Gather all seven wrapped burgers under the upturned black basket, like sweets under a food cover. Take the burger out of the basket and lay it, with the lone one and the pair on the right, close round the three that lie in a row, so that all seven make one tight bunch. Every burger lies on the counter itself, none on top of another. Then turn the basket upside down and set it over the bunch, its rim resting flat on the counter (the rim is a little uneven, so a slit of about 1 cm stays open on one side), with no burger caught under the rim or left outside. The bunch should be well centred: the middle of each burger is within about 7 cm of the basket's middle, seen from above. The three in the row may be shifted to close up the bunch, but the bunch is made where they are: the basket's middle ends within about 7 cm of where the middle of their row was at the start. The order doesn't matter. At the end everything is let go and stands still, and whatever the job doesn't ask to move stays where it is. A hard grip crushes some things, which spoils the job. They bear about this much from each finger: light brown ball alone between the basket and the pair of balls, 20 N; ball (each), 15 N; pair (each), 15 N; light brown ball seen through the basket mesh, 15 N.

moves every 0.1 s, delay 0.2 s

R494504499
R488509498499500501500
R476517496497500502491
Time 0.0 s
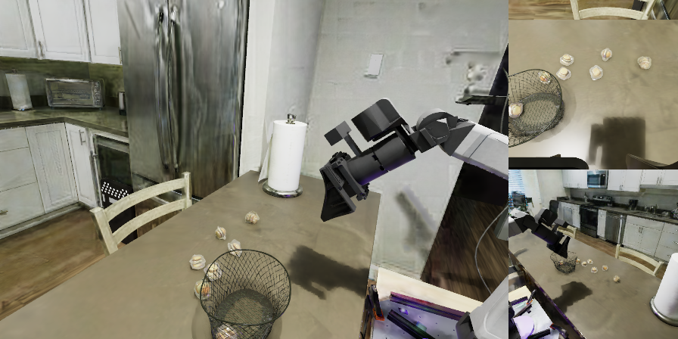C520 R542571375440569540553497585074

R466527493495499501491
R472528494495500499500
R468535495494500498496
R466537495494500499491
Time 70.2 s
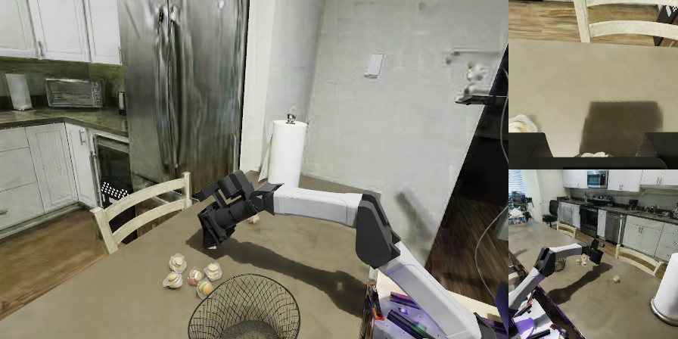C520 R471619408430562535544499590028

R496450476506485508500
R495469464506479504500
R493488454505473500500
R492500448504470497500
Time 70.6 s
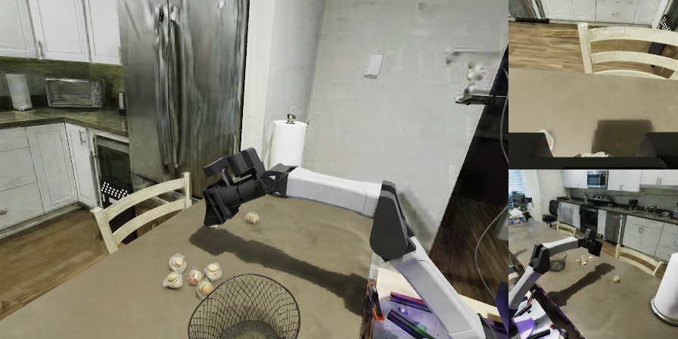C520 R471600406422553534539498592028

R490514453502473495500
R491524460501476494500
R490533474500483495500
R489542485499488495500
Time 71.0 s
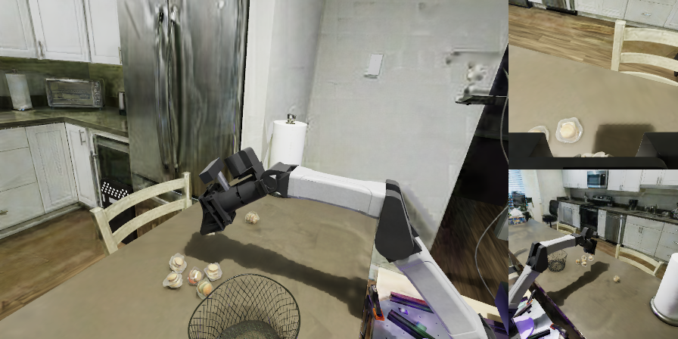C520 R471602392420558517519496598028

R487549491498491495500
R488553493498493494500
R489541493499493496500
R489531494500494498500
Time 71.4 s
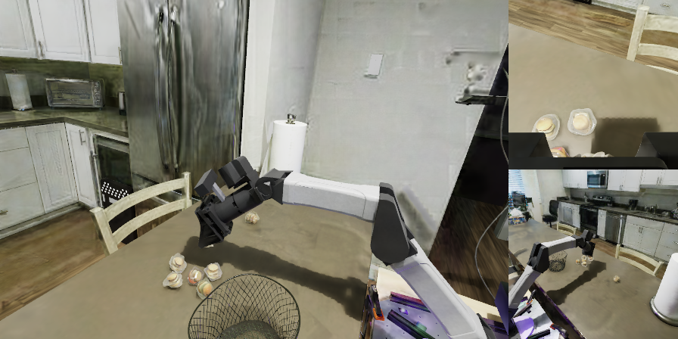C520 R471612390423563512513498599028

R487522494500494500500
R486516494501494502500
R487518494500494501500
R488522493500494500500
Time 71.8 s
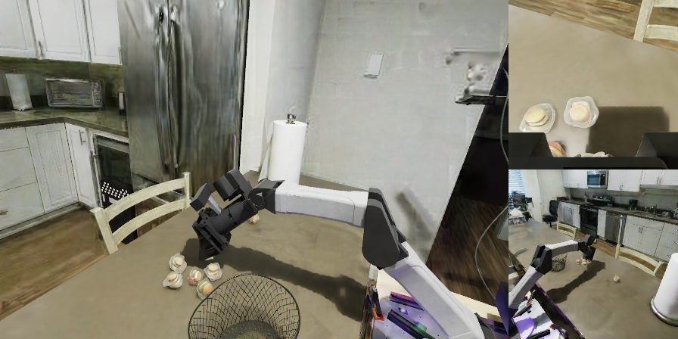C520 R471618390426566510513499599028

R488522493500494500500
R490522492500494500500
R490518492500494500500
R490514492500494501500
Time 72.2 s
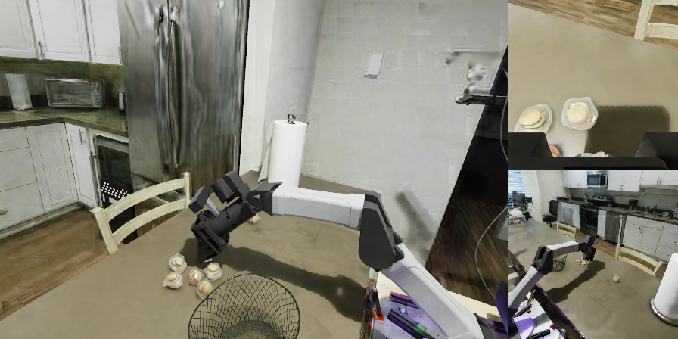C520 R470621390427567510513499599028

R490514492500494501514
R490514492500494501500
R490513492500494501500
R490512492501494502495
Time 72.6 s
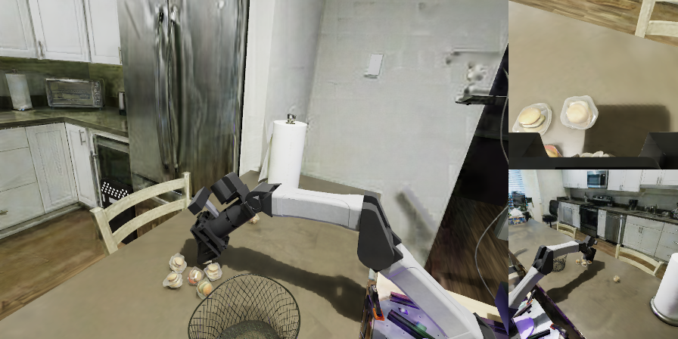C520 R470621390427568510513499599039

R492510493500495501500
R493504495501496502500
R494497498501497502505
R495492500501498502500
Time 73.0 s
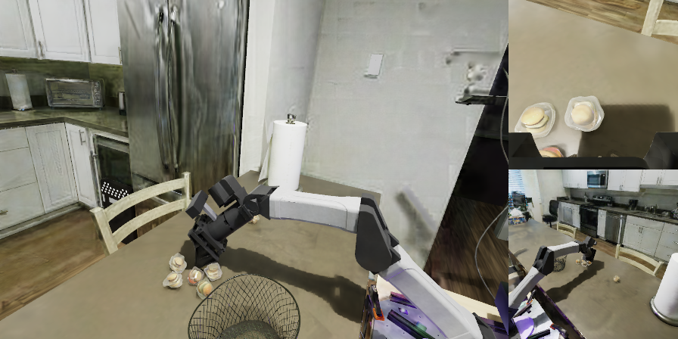C520 R469623389427568507510500599039

R495493499
R497498498
R499504498
R500505498
